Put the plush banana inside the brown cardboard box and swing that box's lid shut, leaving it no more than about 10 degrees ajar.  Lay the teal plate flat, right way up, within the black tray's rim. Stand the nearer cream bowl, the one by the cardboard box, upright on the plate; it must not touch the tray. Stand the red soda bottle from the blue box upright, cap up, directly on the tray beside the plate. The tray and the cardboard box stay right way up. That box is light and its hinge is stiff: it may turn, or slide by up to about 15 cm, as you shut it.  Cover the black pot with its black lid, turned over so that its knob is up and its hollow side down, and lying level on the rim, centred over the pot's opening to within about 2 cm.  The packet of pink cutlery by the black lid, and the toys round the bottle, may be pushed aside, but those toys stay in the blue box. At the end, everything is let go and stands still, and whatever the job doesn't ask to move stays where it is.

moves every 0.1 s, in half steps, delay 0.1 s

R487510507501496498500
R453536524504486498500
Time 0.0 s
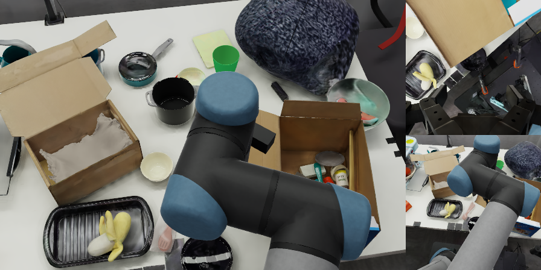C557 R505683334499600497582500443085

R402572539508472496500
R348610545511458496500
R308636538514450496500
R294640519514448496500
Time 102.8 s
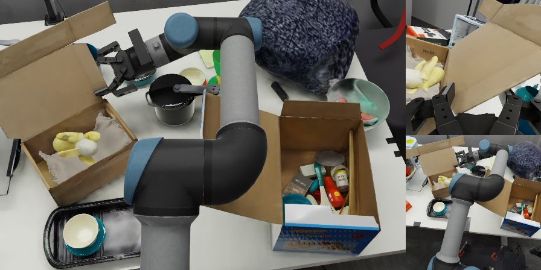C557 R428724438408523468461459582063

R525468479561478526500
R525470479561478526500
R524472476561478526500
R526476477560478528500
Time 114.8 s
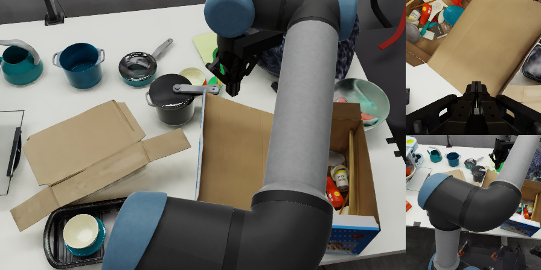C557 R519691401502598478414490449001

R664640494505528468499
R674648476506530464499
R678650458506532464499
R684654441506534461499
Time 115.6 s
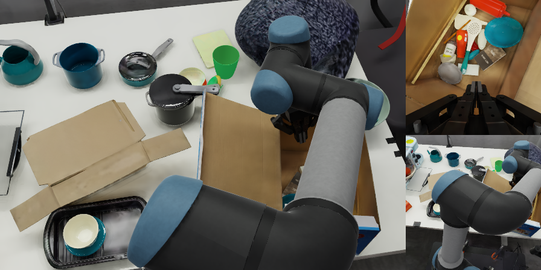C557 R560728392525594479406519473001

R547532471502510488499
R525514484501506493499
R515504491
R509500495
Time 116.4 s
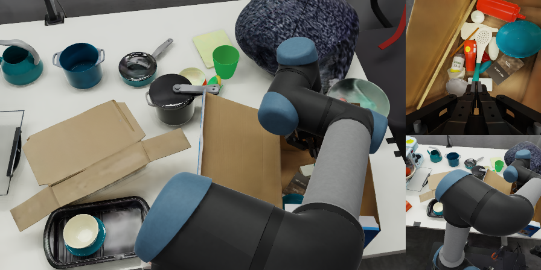C557 R566732389529593478406524477001

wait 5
R513524497
R543576486
R571626470501498498499
R577642462
R560616467
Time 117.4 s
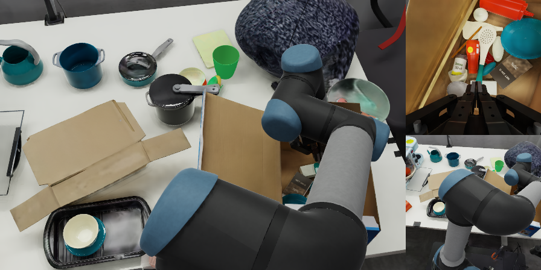C557 R571740387530593479406525478001

R539580475
R521548484
R510528490
R505518494
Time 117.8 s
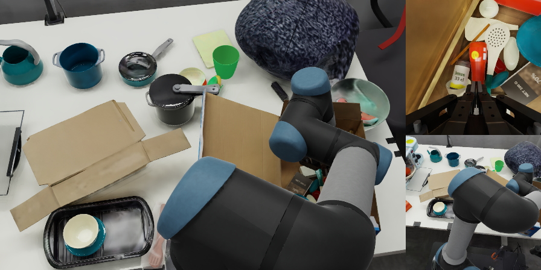C557 R576749384530593480406526477001

R503512497
R500506497
hold
hold
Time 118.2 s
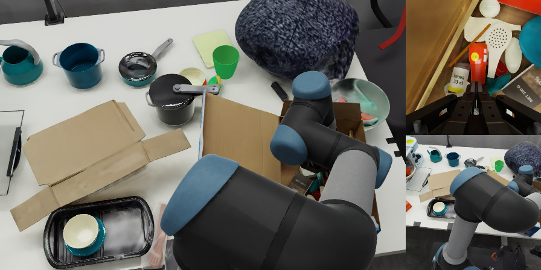C557 R576751383530593479406525477001

R499496502
R499496502
R499496502
R499496502
R500496503
R499496504
R500496503
R500496503
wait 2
R502500501
R500502500
R500504500
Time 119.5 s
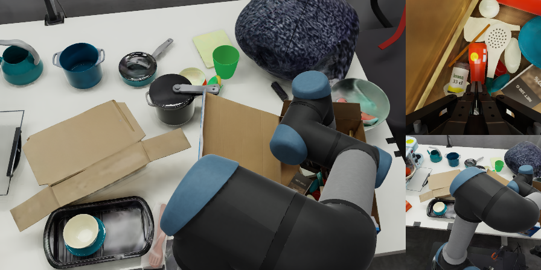C557 R576750384530593479406525477001

R500506500
R500510500
R498512499
R498514499
R497516497
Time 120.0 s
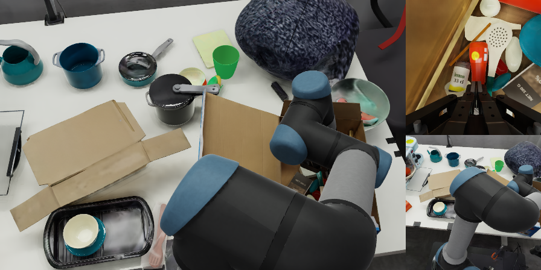C557 R577750384531593480406526477001

R498518496
R498518496
R497520495
R497520495
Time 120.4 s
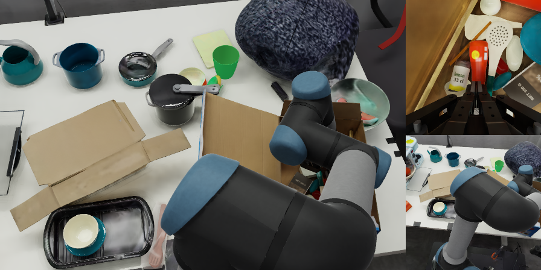C557 R577751384531593480406526477001

R497520495
R497520495
R497520495
R498520493
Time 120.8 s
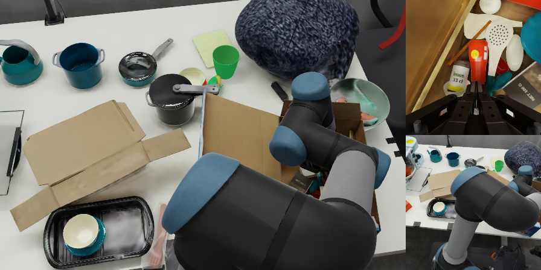C557 R577752384531593480406526477001

R498522493
R498522493
R500500500500500500499
hold
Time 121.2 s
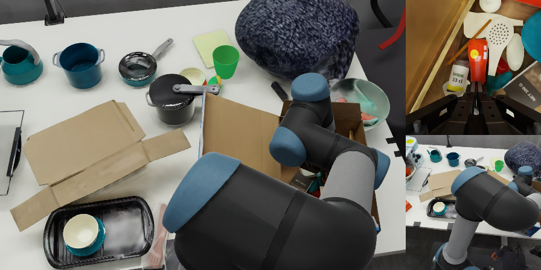C557 R577752385531593481406527477001

hold
hold
R500502500500500500532
R500502500500500500532
R500502500500500500532
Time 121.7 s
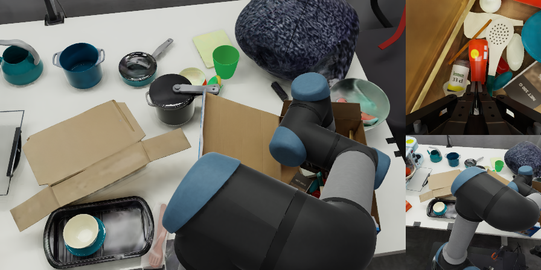C557 R577752385531593480406526477001

R500502500500500500532
R500502500500500500524
R500502500500500500511
hold
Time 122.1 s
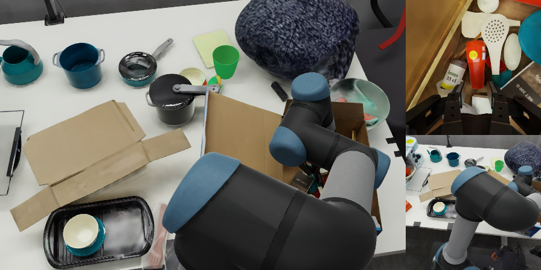C557 R577752385531593480406526477033

hold
hold
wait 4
R500506497500500500489
R503510497500500500489
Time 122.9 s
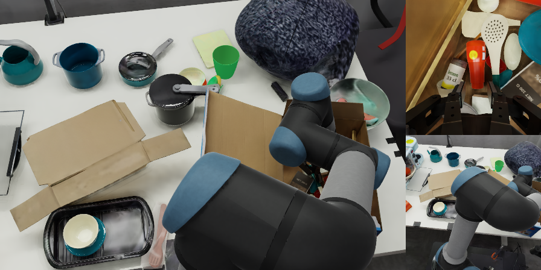C557 R577752385531593481406527477033

R504512495500500500489
R504514495
R499514492
R493510489
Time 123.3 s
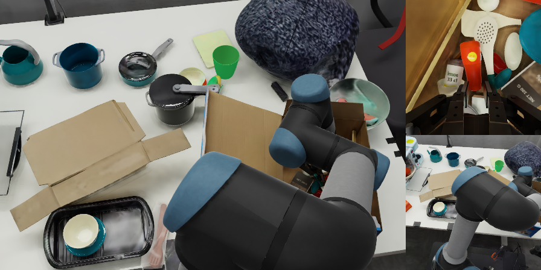C557 R577753385531593481406527478022

R489508488
R486508486499500502514
R484508487496500502514
R482506488497500503514
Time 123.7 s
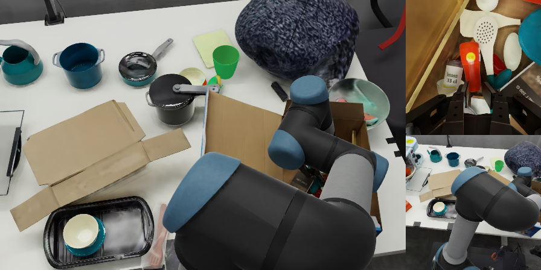C557 R576753384532593482406527478022

R483506489496500502514
R485506490499500502517
R489502494499500502510
R493500497500500500510
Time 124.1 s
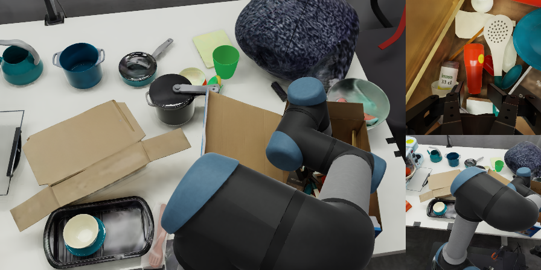C557 R575754383531593481406527477036

R495498496500500500510
R497498497500500500505
R497498497
hold
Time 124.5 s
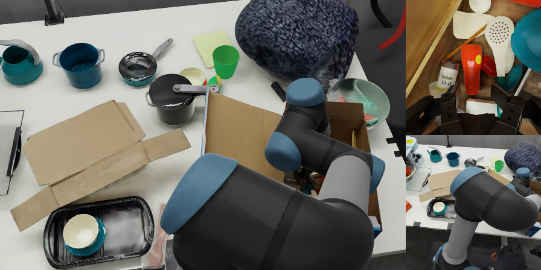C557 R574754383531593480406526477046

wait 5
R503500503
R506498502
R507498503
R509498505
R509498505
R515492507500500500479
R518488509500500500479
